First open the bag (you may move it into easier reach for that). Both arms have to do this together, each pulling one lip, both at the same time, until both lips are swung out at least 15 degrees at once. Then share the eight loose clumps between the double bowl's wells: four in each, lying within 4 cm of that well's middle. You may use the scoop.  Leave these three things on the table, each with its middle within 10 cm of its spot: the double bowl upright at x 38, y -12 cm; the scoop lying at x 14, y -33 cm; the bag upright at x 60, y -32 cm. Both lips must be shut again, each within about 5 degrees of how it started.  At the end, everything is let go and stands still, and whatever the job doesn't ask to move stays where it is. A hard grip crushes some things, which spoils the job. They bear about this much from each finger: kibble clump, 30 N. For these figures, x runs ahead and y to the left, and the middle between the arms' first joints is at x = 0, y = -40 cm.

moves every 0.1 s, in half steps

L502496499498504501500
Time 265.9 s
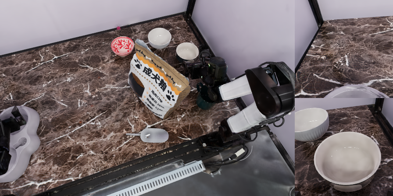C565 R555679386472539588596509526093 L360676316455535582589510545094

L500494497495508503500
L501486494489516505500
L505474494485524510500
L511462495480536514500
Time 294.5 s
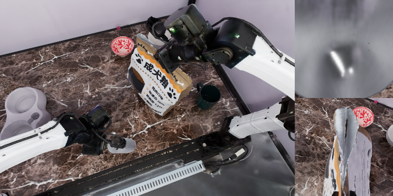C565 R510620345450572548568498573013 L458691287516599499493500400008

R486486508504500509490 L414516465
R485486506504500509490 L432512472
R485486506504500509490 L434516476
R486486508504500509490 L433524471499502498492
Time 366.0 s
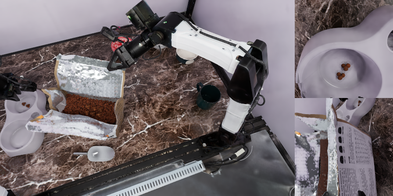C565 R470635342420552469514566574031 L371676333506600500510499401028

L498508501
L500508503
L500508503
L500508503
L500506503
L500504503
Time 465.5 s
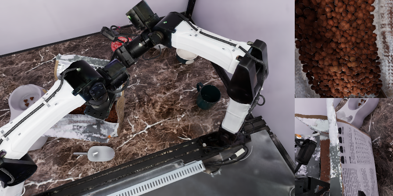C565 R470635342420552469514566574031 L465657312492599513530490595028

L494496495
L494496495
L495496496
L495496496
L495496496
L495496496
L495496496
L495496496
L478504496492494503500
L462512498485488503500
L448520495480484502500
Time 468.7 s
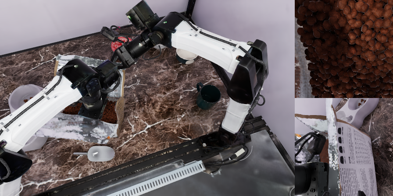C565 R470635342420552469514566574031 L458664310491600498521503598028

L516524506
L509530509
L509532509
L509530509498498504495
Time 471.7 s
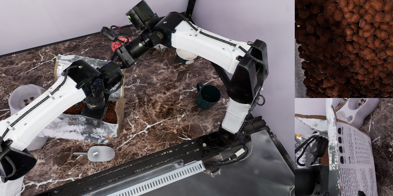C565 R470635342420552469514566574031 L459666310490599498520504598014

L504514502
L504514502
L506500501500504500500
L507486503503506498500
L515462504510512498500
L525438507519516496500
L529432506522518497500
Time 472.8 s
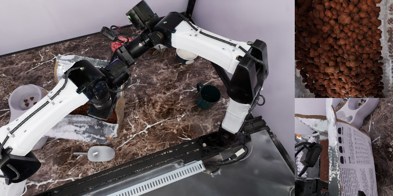C565 R470635342420552469514566574031 L466659312495599509526493596024

L476474497503504508500
L478474496503504508500
L479474495502504506500
L479476495502504506500
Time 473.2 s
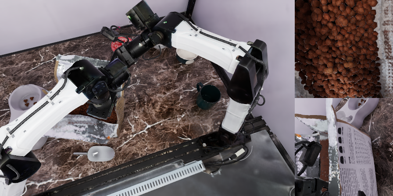C565 R470635342420552469514566574031 L466659313494599511527491596025

L481480491
L480484489497502507500
L480488485496500505500
L481488484495500503500
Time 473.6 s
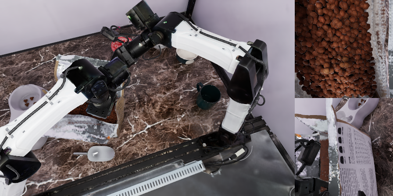C565 R470635342420552469514566574031 L466658313494599513528489595025

L483490483493498505500
L483490483493498505500
L483492483493498505500
L483496483493498505500
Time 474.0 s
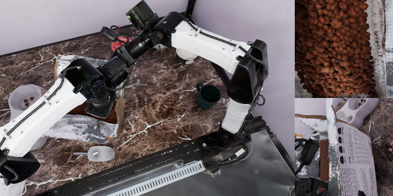C565 R470635342420552469514566574031 L466657313494599514528489595025

L484498484492498506500
L484500484492498506500
L484506484490498507500
L484508484491498509500
L484508484491498509500
L486508483491500509500
L484508484491500509500
L484508484491500509500
L484506484491500509500
L486506483491500509500
L484506484491500509500
L484506484491500509500
L484506484491500509500
L484506484491500509500
L484506484491500509500
L484506484491500509500
L469518495500496503500
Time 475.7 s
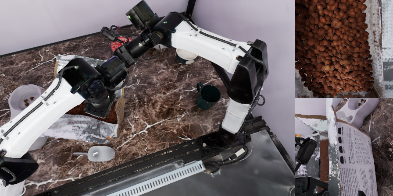C565 R470635342420552469514566574031 L465656313494599514528488595025

L456526504507492500500
L454528515515490494500
L485498552535490477500
L515486563541494471500
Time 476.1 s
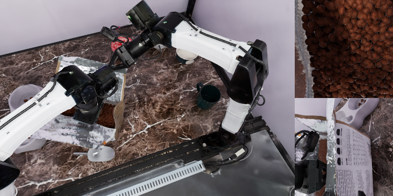C565 R470634342420552468514566574031 L453662307485599506523498597025

L534486566538498474500
L546488565536500475500
L547488563533500477500
L547488563533502477500
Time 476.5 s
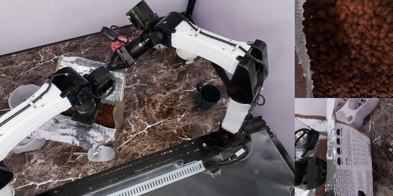C565 R470634342420552468514566574031 L452662308487599508523496597025

L546494565533502477500
L546500568533502477500
L545504571531502478500
L545508571529502479500
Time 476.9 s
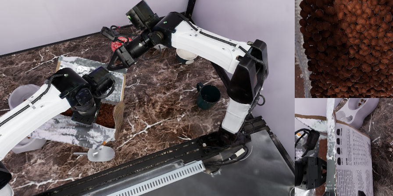C565 R470634342420552468514566574031 L452663308488599509523494597025

L545514571529502479500
L545518571529502479500
L544522569528502480500
L544522569526502482500
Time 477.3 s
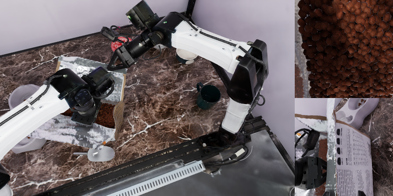C565 R470634342420552468514566574031 L452663308488599510523493597025

L543522568526502482500
L543522568526502482500
L543522568526502482500
L543522568525502483500
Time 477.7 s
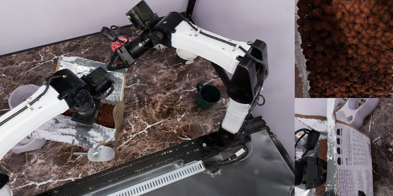C565 R470634342420552468514566574031 L452663308489599511523492597025

L543522568525502483500
L543522568525502483500
L543522568525502483500
L543512568525502483500
L543500568525502483500
L545482564523502484500
L550466560523504484500
L554464552523506484500
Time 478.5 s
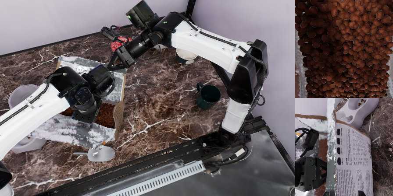C565 R470634342420552468514566574031 L453660310490599512522491597025

L550472540521506485500
L546486531516506488500
L552492529516508488500
L557490533520508486500
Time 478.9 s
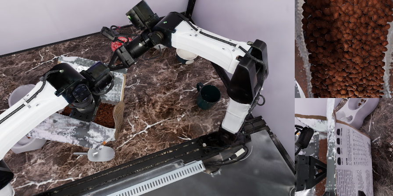C565 R470634342420552468514566574031 L453657309488599511523492597025

L561494531520508486500
L561496531520508486500
L560496533520506486500
L558498537520506483500
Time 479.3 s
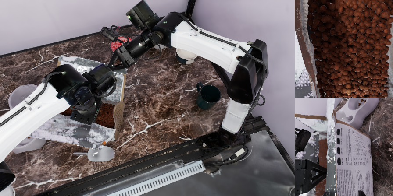C565 R470634342420552468514566574031 L454657307487599510526493596025

L556500541520504483500
L554500542520504483500
L554500542520504483500
L556500544522504482500
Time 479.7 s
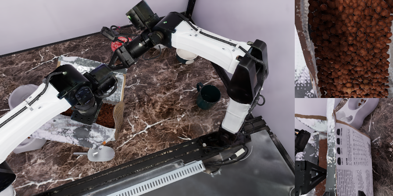C565 R470634342420552468514566574031 L455657306487599510526493596025

L553502544520504483500
L546500541520502483500
L539498538518500485500
L531496534517500486500
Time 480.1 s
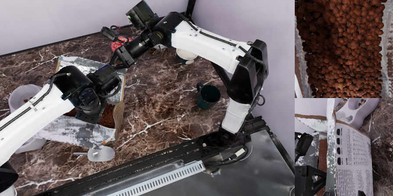C565 R470634342420552468514566574031 L458657309490598514527489596025

L526496526514500488500
L519496521509500491500
L511496512505500494500
L506498505
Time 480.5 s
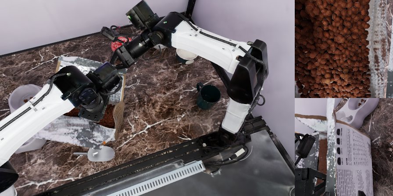C565 R470634342420552468514566574031 L461657312494598519526483595025

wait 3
L498500497
L498500497
L498500497
L498500497
L498500497
L498500497
L498500497
L498500497
L498500497
hold
hold
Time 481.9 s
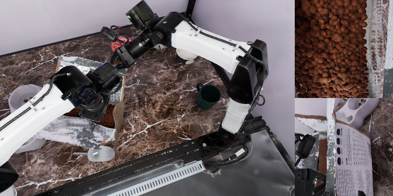C565 R470634342420552468514566574031 L461657312494598520526483595025

L492508499
L484518502499498498500
L480528502500496497500
L476528507504494495500
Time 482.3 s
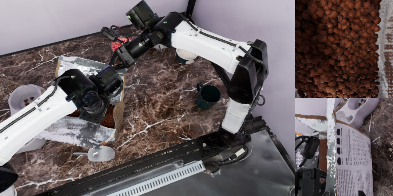C565 R470634342420552468514566574031 L459662310491598516527487595025

L486506512509496491500
L493486517511496488500
L499480516509498489500
L496490515509496491500
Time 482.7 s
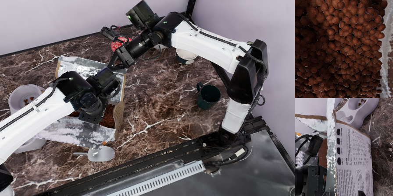C565 R470634342420552468514566574031 L458663311493598518525485596025

L495500513505496494500
L494506516505496494500
L493506517505496494500
L494506516505496494500
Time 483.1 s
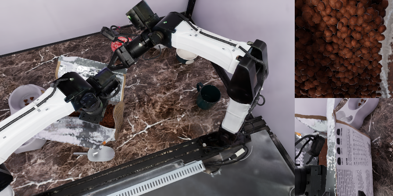C565 R470634342420552468514566574031 L458664312493598518525484596025

L495508513505496494500
L495514513504496495500
L494514512504496495500
L494514512
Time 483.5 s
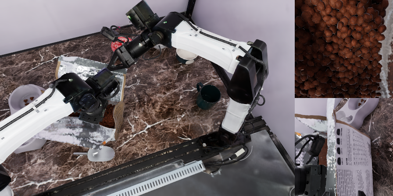C565 R470634342420552468514566574031 L458664312494598519525483595025

L494514512
L494514512
L494514512
L494514512
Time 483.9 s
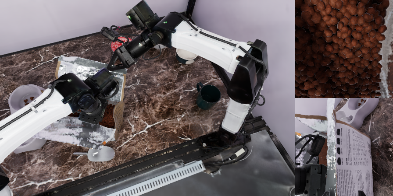C565 R470634342420552468514566574031 L458664312495598519524483595025

L494514512
L494514512
L494514512
L491500511
L489486512
L482486513
L477488516
L475490513
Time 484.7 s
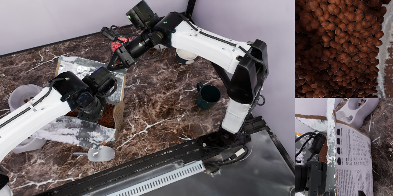C565 R470634342420552468514566574031 L457664313495598519523483596025

L480496509
L486502505
L491500501
L492500503
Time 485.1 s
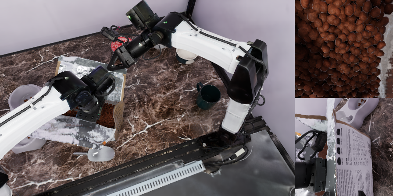C565 R470634342420552468514566574031 L455666314494598518523484596025

L495500503
L495498503
L495494503
L495492503
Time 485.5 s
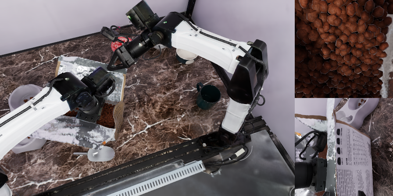C565 R470634342420552468514566574031 L455667314495598518523483596025

L495492503
L495492503
L495492503
L495492503
L495492503
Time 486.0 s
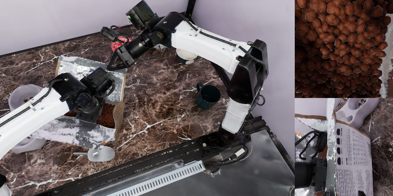C565 R470634342420552468514566574031 L455667314495598519523482596025

L494494502
L494494502
L496494501
L496494501
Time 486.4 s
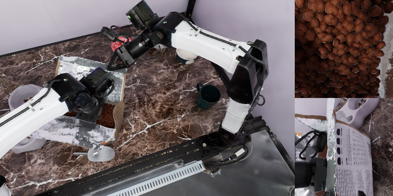C565 R470634342420552468514566574031 L455666314496598520523481596025

L494496499
L494496499
L494496499
L494496499
L494496499
L494498499
L496498501
L496498501
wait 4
L504502499
L512504499
L518504497
L525504497
L529508496
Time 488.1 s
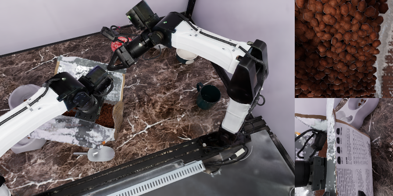C565 R470634342420552468514566574031 L455665314496598521522481596025

L533514494
L536520492
L537526491
L537528493
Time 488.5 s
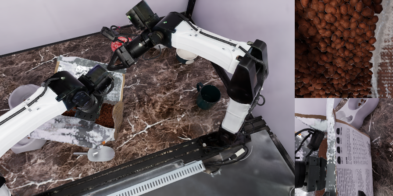C565 R470634342420552468514566574031 L455663314495598522521480596025

L538530495
L537530496
L538530495496504498500
L538530495496504498500
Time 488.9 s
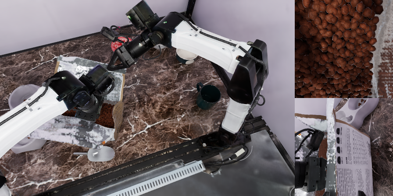C565 R470634342420552468514566574031 L455663314494598521521480596025

L538530495496504498500
L534528496496504498500
L526518499
L517504503
